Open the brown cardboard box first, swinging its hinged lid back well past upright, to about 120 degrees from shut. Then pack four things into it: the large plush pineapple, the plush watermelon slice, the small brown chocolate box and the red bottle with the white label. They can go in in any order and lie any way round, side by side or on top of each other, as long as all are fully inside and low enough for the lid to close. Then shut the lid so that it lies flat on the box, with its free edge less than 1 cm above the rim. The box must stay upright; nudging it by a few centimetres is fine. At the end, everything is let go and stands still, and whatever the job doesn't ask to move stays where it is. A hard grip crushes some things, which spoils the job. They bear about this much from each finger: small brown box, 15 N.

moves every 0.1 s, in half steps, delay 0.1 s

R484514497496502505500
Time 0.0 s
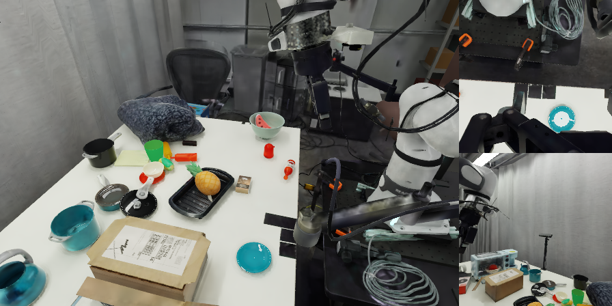C536 R555572376530594483484487402087e653496384

R469528492493504510500
R445546487489508515500
R432560483483510520500
R426564481481510521500
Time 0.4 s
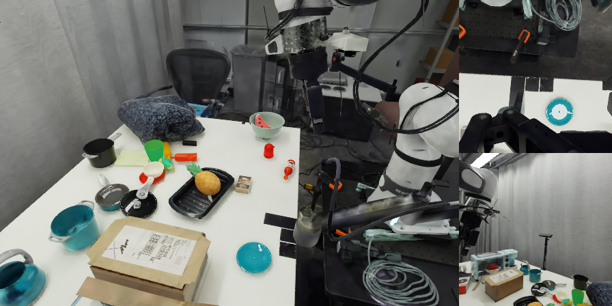C536 R550577374524595479482484403087e652496384

R426566483481510521500
R425566485480510523500
R423564485480510523500
R423564485480510523500
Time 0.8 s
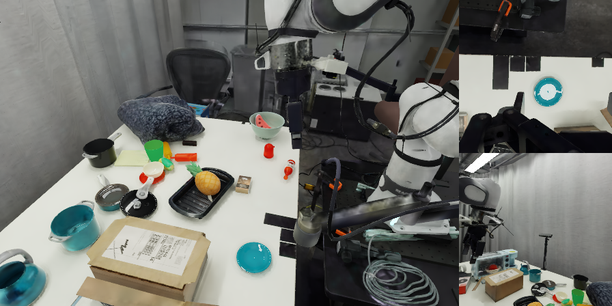C536 R537588372510595469478472407087e646494385

R424564483480510523500
R424564483482510524500
R422564480482510524500
R422564480482510524500
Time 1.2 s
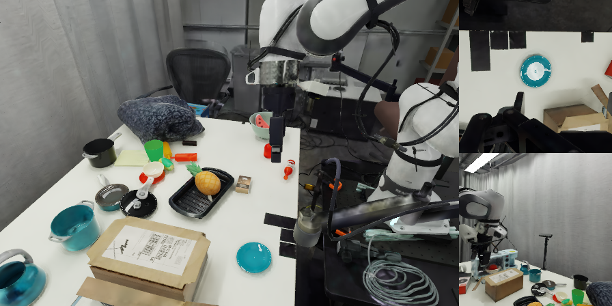C536 R526598369498592461477461411087e639493387

R422564482482510524500
R421564484482510524500
R421566486482510524500
R421566486484510524500
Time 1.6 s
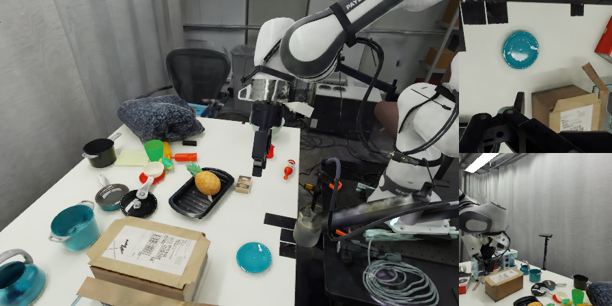C536 R517606367486588454477452416087e630493388

R418568487484510524500
R418568487486510525500
R419564490487510523500
R433546494493506517500
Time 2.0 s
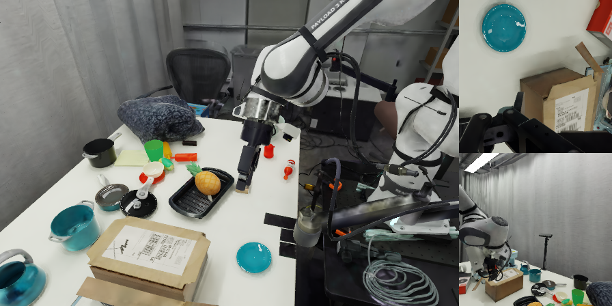C536 R507617364473580447478441422087e618493389

R436538497493506515500
R438530498495504515500
R440526496495506515500
R446524498496504513500
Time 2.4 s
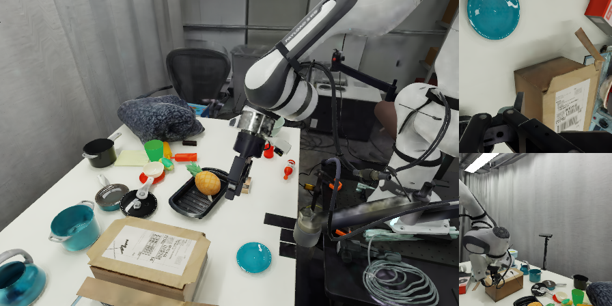C536 R501621362467576444480437425087e609495389

R456520499496504511500
R460518500499504510500
R464514501499504510500
R464512501500502508500
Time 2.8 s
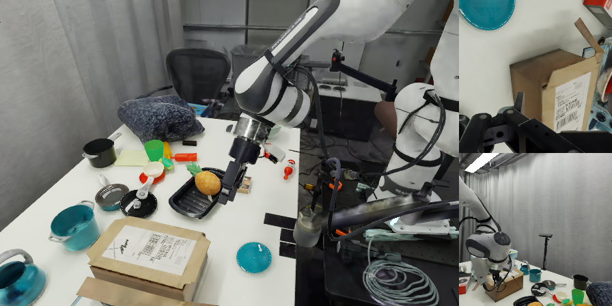C536 R497624362464574443481434427087e604496388

R466512502500502508500
R466512502500504508500
R470510501500504508500
R474508502500502506500
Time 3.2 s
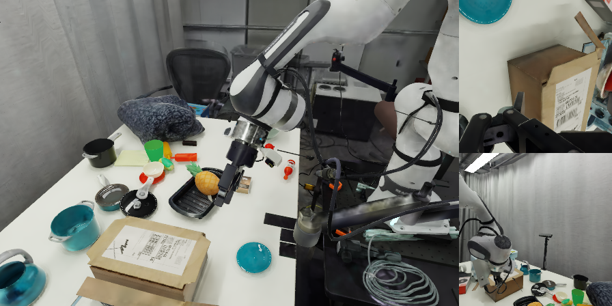C536 R495626362462572442481433428087e602497388

R478504504
R480500502
R482498503
R484498503
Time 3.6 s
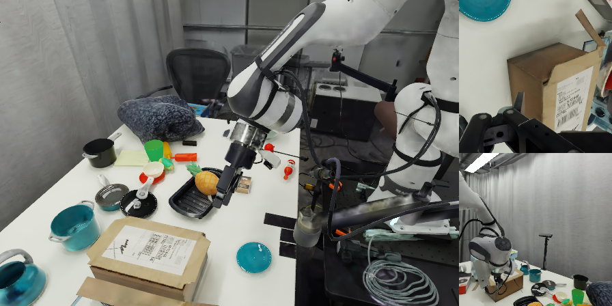C536 R494626361461572442482433428087e600498388

R486500504
R491502503
R495502503
hold
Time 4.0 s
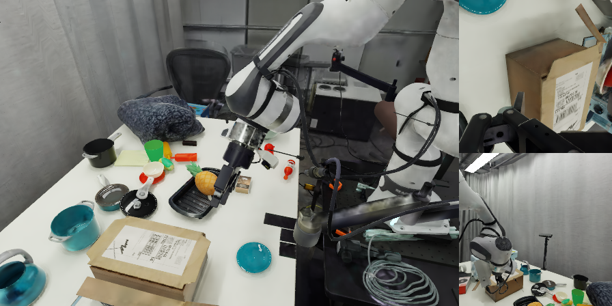C536 R492626362460572443482433428087e600498388

hold
hold
hold
R495508482493500502500
R488518463487502502500
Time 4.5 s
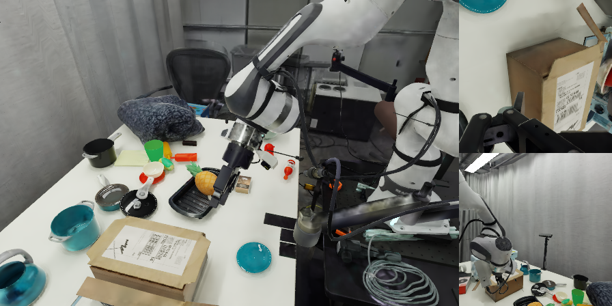C536 R492626362459571443482433428087e598499388

R480532442480500504500
R474542423472498504500
R470548415469498505500
R469548419471498506500
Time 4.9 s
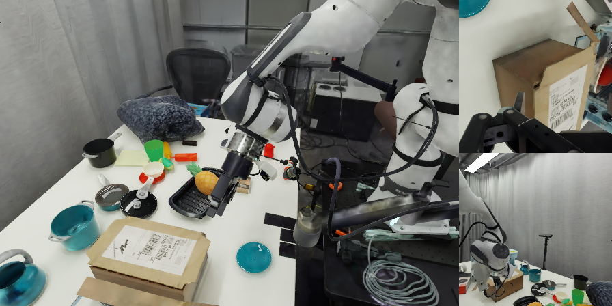C536 R489632352456563436483424437087e591502387

R467544423474498504500
R471536432480498502500
R471530437487498502500
R478506449491498501500
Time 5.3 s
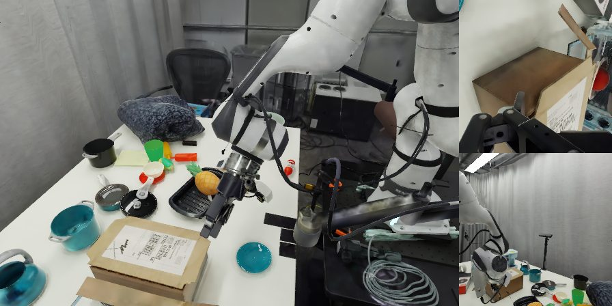C536 R486639344456558432483420442087e584507386

R483484459493498502500
R489458474493498502500
R493438483
R498420485
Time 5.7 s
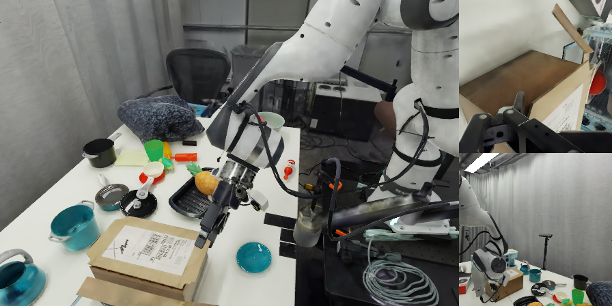C536 R483638340455557431485419443087e582508384

R503404482
R504380466
R504362453
R501360429
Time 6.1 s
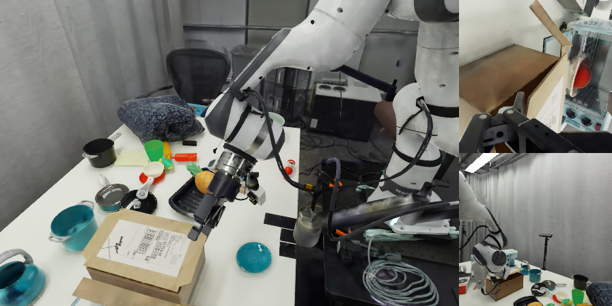C536 R480625336455555430486418445087e588504384

R496364413500496494500
R491392407496492492500
R486420410493488489500
R481444421490486486500
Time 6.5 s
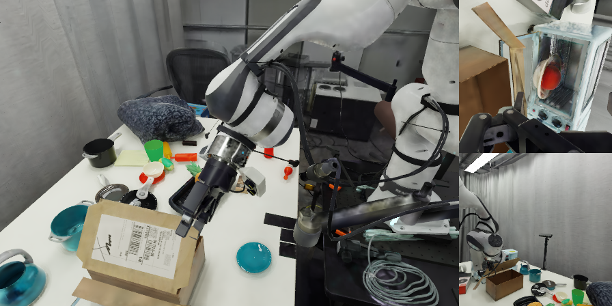C536 R478606321458554427488417446087e594501382

R474468423488484486500
R470482415483480486500
R467494410481478486500
R475502432485484487500
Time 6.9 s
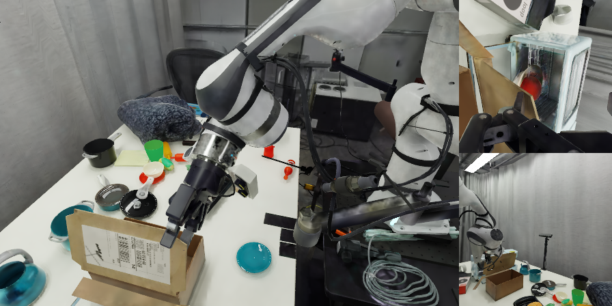C536 R474603310466551421489414450087e590503380

R478510441487486488500
R483510447489486488500
R487508448489486488500
R490506453490486491500
